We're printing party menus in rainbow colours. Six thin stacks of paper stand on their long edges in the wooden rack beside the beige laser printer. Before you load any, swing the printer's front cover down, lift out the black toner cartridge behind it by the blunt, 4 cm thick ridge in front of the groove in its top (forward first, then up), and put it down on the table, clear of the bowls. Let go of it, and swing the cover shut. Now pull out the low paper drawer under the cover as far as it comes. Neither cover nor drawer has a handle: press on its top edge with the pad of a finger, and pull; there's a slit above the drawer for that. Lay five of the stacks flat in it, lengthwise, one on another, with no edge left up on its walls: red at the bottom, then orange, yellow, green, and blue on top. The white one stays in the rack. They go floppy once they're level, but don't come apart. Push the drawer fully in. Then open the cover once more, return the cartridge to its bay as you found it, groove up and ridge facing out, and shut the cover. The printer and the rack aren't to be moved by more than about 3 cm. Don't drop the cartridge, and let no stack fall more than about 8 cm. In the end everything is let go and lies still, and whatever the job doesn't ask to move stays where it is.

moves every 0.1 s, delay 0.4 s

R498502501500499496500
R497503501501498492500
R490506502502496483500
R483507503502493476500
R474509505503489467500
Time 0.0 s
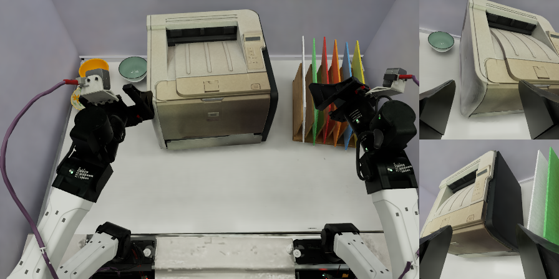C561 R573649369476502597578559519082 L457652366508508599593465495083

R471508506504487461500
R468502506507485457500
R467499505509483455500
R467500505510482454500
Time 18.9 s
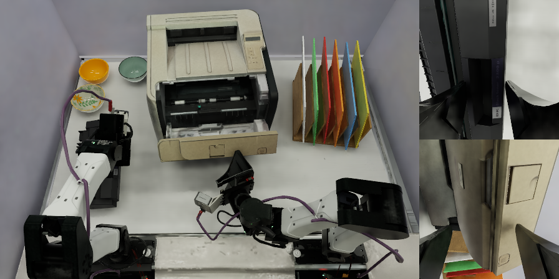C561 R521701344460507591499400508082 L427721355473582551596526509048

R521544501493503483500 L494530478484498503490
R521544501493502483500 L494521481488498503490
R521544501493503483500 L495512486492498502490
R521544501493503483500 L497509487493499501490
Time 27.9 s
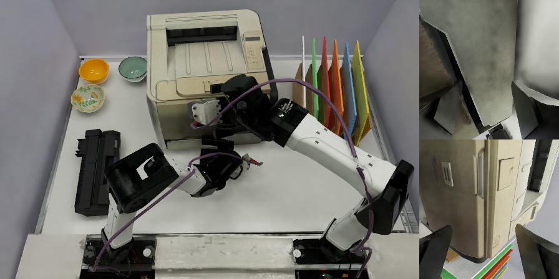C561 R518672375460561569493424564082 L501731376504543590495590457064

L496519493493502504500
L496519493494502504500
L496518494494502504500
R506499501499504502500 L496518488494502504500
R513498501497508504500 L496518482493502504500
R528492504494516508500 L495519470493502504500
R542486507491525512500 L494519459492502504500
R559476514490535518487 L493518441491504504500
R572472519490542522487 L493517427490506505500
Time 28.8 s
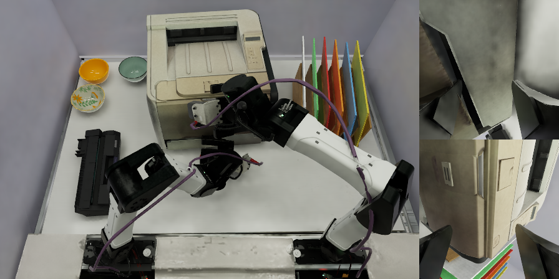C561 R518673375461561568494424565082 L501731376504543590495590457065

R578478526490546524475 L491517420489507506500
R578487530490548524483 L490516419489507506500
R576503536490548524473 L488516419489506505500
R573517541489548523483 L486515418489505504500
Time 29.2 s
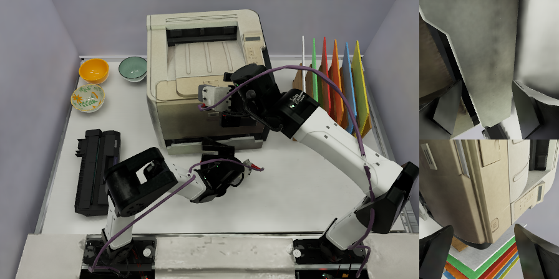C561 R528667378468562572515429569074 L502731369506544590496590456065

R573528543489549523476 L486513418490505504500
R573529544490549523487 L485512419490505503500
R572530543493548523491 L486510422490504503500
R573530541495546523500 L487509424490503502500
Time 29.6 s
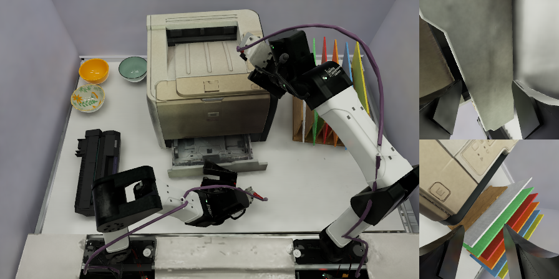C561 R551660390488561578560442555045 L504731347512548587492588453065

R564530533497540519500 L488508430490502502500
R555529528498533516500 L490507435492502502500
R536522518498523511500 L491507446493501502500
R525514512499515507500 L493507453493501502500
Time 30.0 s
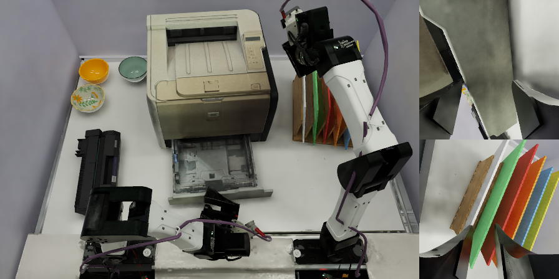C561 R574669406511568572589461524027 L506731324521551583488586450065

R512506504500509505500 L493507462493501502500
R507502499500506503500 L494506467493501501500
R504500497500504502500 L495507472494501501500
R504500498500503501500 L496507474494501501500
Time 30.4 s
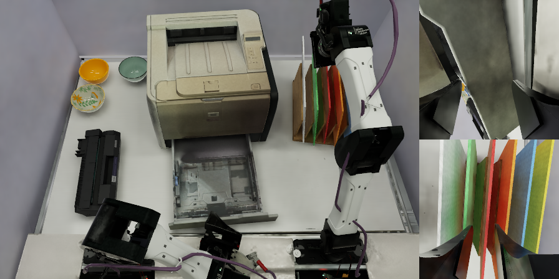C561 R592678416524572565596474494027 L508731306526554580484584448065

R505500498 L496507481495500501500
R504500498 L496507484494500501500
R504500498 L497507485494501500500
R505500498 L498507485494501499500
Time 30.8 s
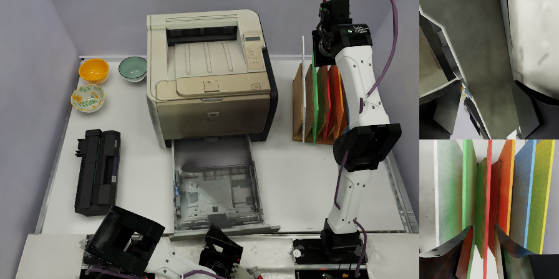C561 R592679417524573564597476491027 L508731298527555579483583448065

R504500499 L498508485493501499500
R504500499 L498508485493501499500
R502500499 L498508485493501499500
L498508485493501499500
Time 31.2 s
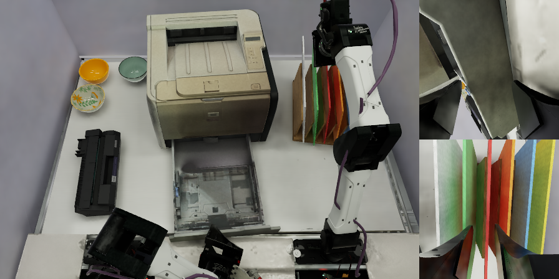C561 R592679417524573564597477490027 L508731298526555579482584448065

L498508485493501499500
R502502505502500500500 L498508485493501499500
R502504510504500500500 L498508485493501499500
R506517516504500500500 L498508485493501499500
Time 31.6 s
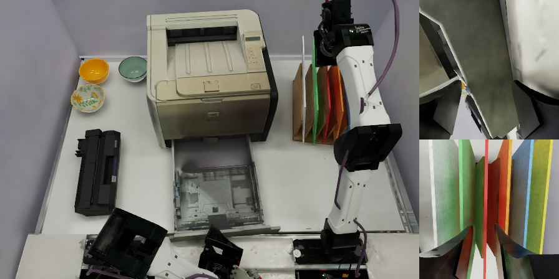C561 R593679416525573563597477489027 L508731298526555579482584448065

R510524521506500500500 L498508485493501499500
R511525518505500500494 L498508485493501499500
R509520514506499500495 L498508485493501499500
R505508509506498501494 L498508485493501499500
R500506505505497501500 L498508485493501499500
R497500504504496501491 L498508485493501499500
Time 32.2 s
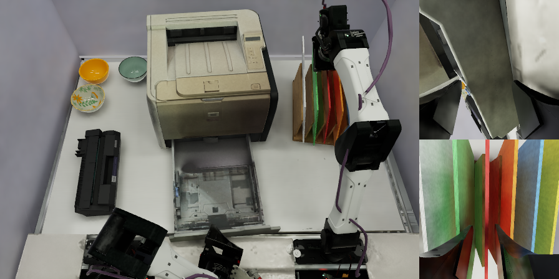C561 R596691419527576560596476488026 L508731298526555579482584448065

R495496504504496501492 L498508485493501499500
R493490504505496501494 L498508485493501499500
R493489505505496501500 L498508485493501499500
R493489503504496501500 L498508485493501499500
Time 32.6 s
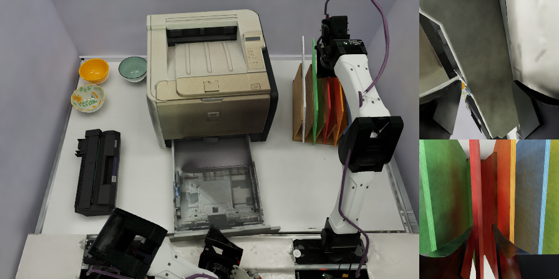C561 R600696419529575559596475485019 L508731298526555579482584448065

R494489503504496501500 L498508485493501499500
R495489502504497500486 L498508485493501499500
R497491502503498500486 L498508485493501499500
R498496501502498500493 L498508485493501499500
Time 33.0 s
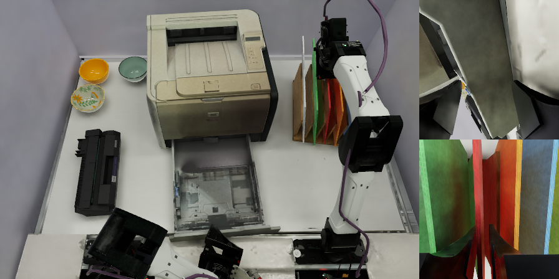C561 R600697420528575560596476486013 L508731298526555579482584448065

R500497502 L498508485493501499500
R500496502 L498508485493501499500
R500497502 L498508485493501499500
R499493498501500501496 L498508485493501499500
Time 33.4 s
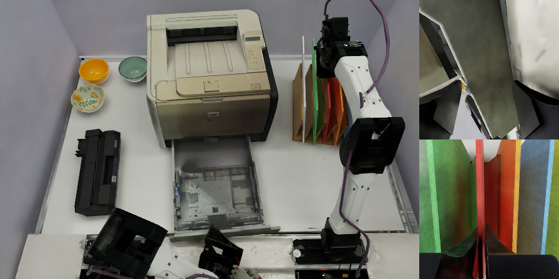C561 R599696420526574562596477487004 L508731298526555579482584448065

R498489493500500501496 L498508485493501499500
R497475483500500503496 L498508485493501499500
R495461473500500504496 L498508485493501499500
R493441460502500506496 L498508485493501499500
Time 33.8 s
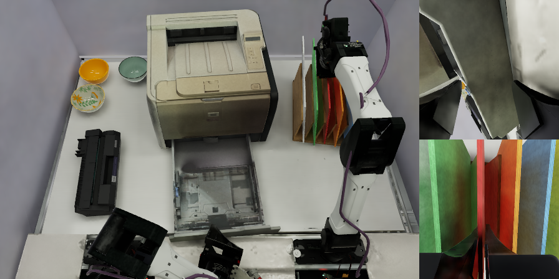C561 R599696420526574562596477488004 L508731298526555579482584448065

R491424451504501507496 L498508485493501499500
R489417443507502509496 L498508485493501499500
R487418437507502509496 L498508485493501499500
R484431428506502509496 L498508485493501499500
R482442424504501509496 L498508485493501499500
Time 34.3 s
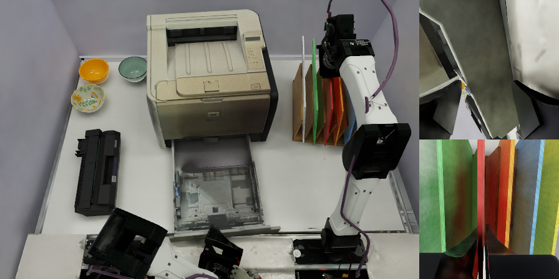C561 R598687413522575562597479490004 L508731298526555579482584448065

R482452420503500510496 L498508485493501499500
R484457419502500510496 L498508485493501499500
R481463418502501514496 L498508485494501499500
R476467418503501518496 L498508485493501499500
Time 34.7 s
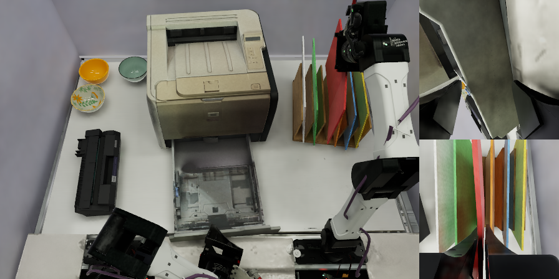C561 R594658393517567572599488487004 L508731298526555579482584448065

R463484421500500527496 L498508485493501499500
R452498425497500535496 L498508485493501499500
R439514437491500543496 L498508485493501499500
R429526450486500548496 L498508485493501499500
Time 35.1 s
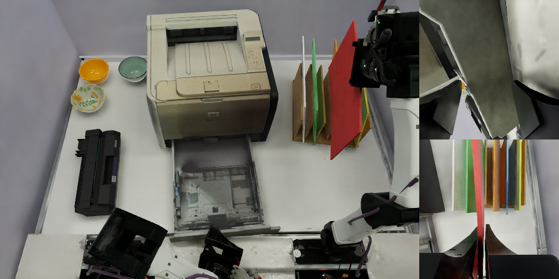C561 R590643368509563577599499488004 L508731298526555579482584448065

R421527470484500552496 L498508485493501499500
R414521486485501554496 L498508485493501499500
R411512503490501557496 L498508485493501499500
R408504513495500558496 L498508485493501499500
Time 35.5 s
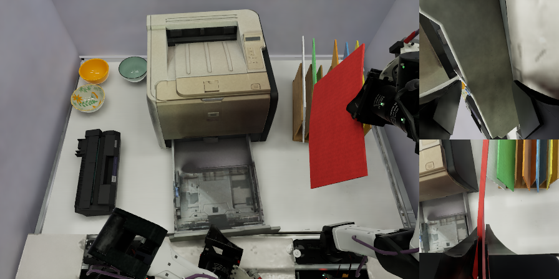C561 R578640346490560579596527492004 L508731298526555579482584448065

R414506519500498556496 L498508485493501499500
R418505521504494553496 L498508485493501499500
R431513523509491545496 L498508485493501499500
R441518523513489538496 L498508485493501499500
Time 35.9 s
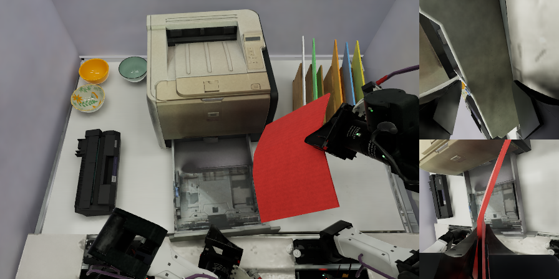C561 R553655334456559567573568489004 L508731298526555579482584448065

R457520522513489528496 L498508485493501499500
R468519519513489521496 L498508485493501499500
R479508516509492515496 L498508485493501499500
R486505515506496510496 L498508485493501499500
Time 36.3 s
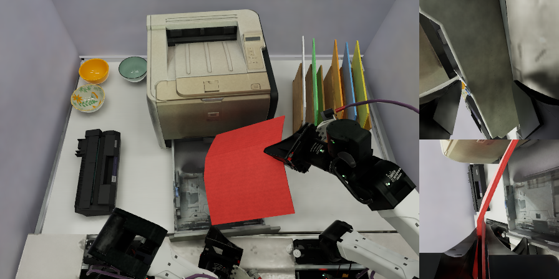C561 R537670337436543564548587490004 L508731298526555579482584448065

R489497511504497507496 L498508485493501499500
R491492507503498506496 L498508485493501499500
R492491506502498505496 L498508485493501499500
R493492506501499505496 L498508485493501499500
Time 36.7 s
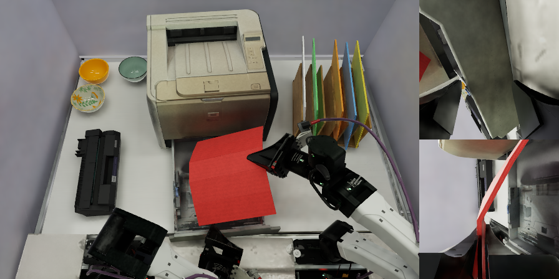C561 R530686341427530561537593498004 L508731298526555579482584448065

R494494505500499504496 L498508485493501499500
R494495505500499503496 L498508485493501499500
R495496504 L498508485493501499500
R497496503 L498508485493501499500
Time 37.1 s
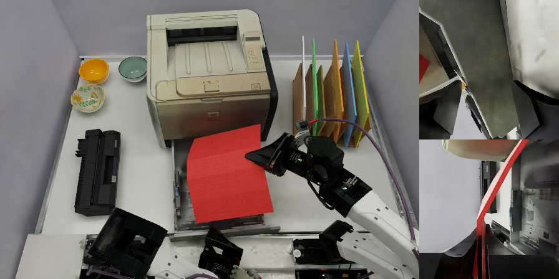C561 R529685341425527561535594501004 L508731298526555579482584448065

R498495502 L498508485493501499500
R499495501 L498508485493501499500
R500497500 L498508485493501499500
L498508485493501499500
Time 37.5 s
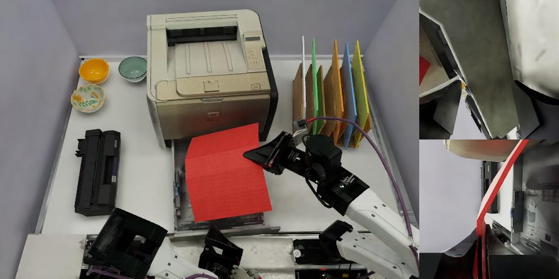C561 R528685342424526560534594501004 L508731298526555579482584448065

L498508485493501499500
L498508485493501499500
R499501501501499500496 L498508485493501499500
R498503502503497500496 L498508485493501499500
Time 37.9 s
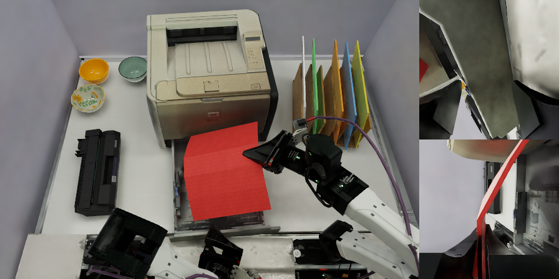C561 R527684342424525560532595502004 L508731298526555579482584448065

R499516509504498500496 L498508485493501499500
R500528515504498499496 L498508485493501499500
R499544513505499499496 L498508485493501499500
R498551508506498500496 L498508485493501499500
R496551503508498501496 L498508485493501499500
R495547502509498502496 L498508485493501499500
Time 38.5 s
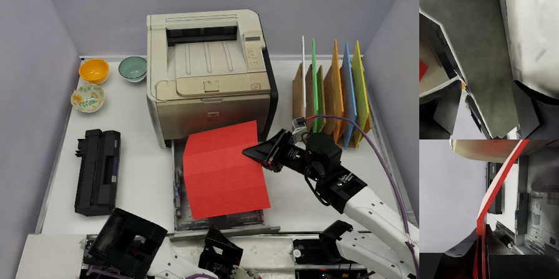C561 R527686345423523560530595503004 L508731298526555579482584448065

R494541503508499502496 L498508485493501499500
R494536503507500502496 L498508485493501499500
R493527502506500501496 L498508485493501499500
R491524499504500500496 L498508485493501499500
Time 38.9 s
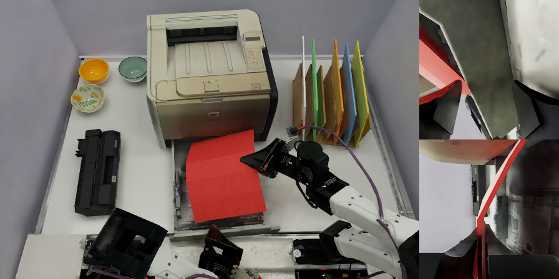C561 R527707347424527559533594499004 L508731298526555579482584448065

R490517495502500498496 L498508485493501499500
R490514494501500497496 L498508485493501499500
R495510494 L498508485493501499500
R499510496500501497496 L498508485493501499500
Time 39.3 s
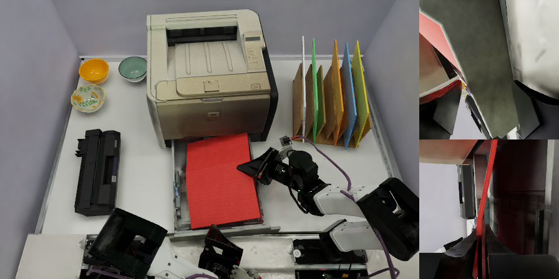C561 R525719348423527558533594500004 L508731298526555579482584448065

R502510497499502497496 L498508485493501499500
R502510497499502497496 L498508485493501499500
R503510497499502497496 L498508485493501499500
R503510497498501497496 L498508485493501499500
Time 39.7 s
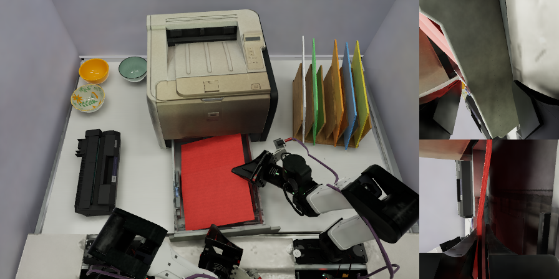C561 R522721347422526558533594502004 L508731298526555579482584448065

R503510497498501497496 L498508485493501499500
R503509497498501497496 L498508485493501499500
R503508497499501497496 L498508485493501499500
R502506498 L498508485493501499500
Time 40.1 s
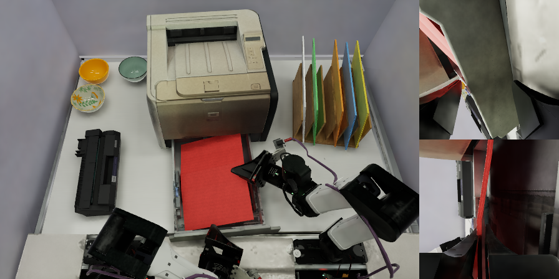C561 R522721347423526558533594502004 L508731298526555579482584448065

R501504499 L498508485493501499500
R501503499 L498508485493501499500
R500503499 L498508485493501499500
R500503499 L498508485493501499500
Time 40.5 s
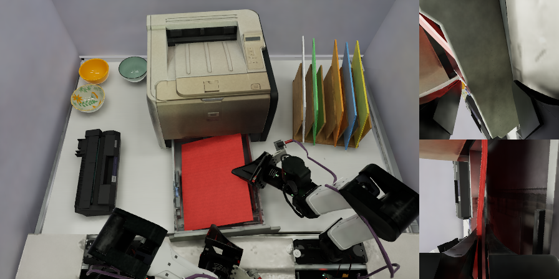C561 R523722346424527559534594501004 L508731298526555579482584448065

R500503499 L498508485493501499500
R500503499 L498508485493501499500
R500503499 L498508485493501499500
R500502499 L498508485493501499500
R500502499 L498508485493501499500
L498508485493501499500
L498508485494501499500
L498508485493501499500
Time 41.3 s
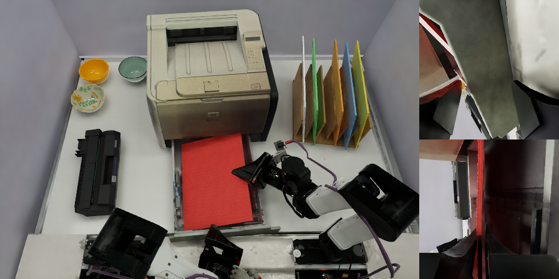C561 R523722346424528559535594501004 L508731298526555579482584448065

L498508485493501499500
R498501498 L498508485493501499500
R495500497 L498508485493501499500
R496500497499499500523 L498508485493501499500
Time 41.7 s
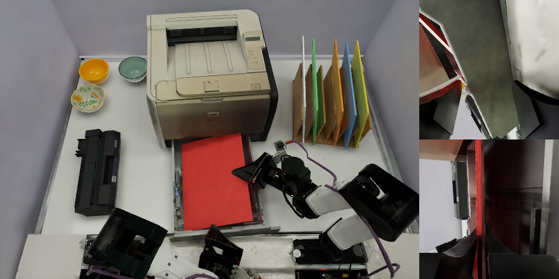C561 R523723346424528559535594501004 L508731298526555579482584448065

R497500498499499500523 L498508485493501499500
R499500500499500500520 L498508485493501499500
R499497502 L498508485493501499500
R498495502 L498508485493501499500
R498495502 L498508485493501499500
R498495503 L498508485493501499500
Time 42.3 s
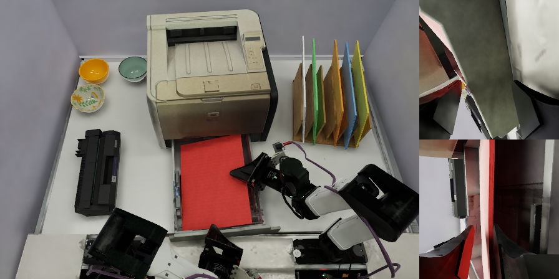C561 R522724345424530558537593500025 L508731298526555579482584448065

R501502501500500497500 L498508485493501499500
R504510500498501493500 L498508485494501499500
R507514499497501485500 L498508485493501499500
R510514499498501479500 L498508485493501499500
R515514498499500470500 L498508485493501499500
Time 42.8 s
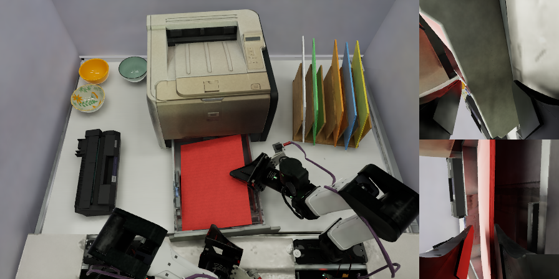C561 R522724345425531558537593499026 L508731298526555579482584448065

R519514498500500465500 L498508485493501499500
R521508499501499462500 L498508485494501499500
R522503499502499460500 L498508485493501499500
R524500500502499467500 L498508485493501499500
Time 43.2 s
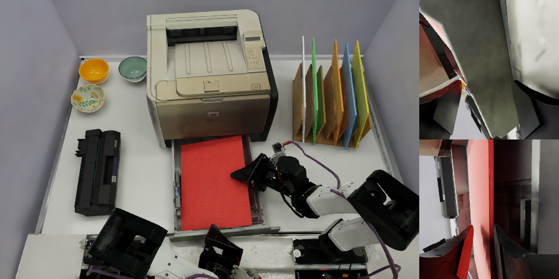C561 R523726344428540558547588498026 L508731298526555579482584448065

R524498500502499476500 L498508485493501499500
R534501498500500478500 L498508485493501499500
R539501496498500478500 L498508485493501499500
R544483497499499476500 L498508485493501499500
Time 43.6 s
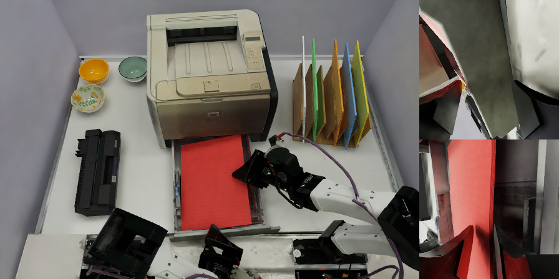C561 R525724345443558558573568504026 L508731298526555579482584448065

R548467499500499473500 L498508485493501499500
R553453510500500473500 L498508485493501499500
R557450518498502473500 L498508485493501499500
R564452525496504472500 L498508485493501499500
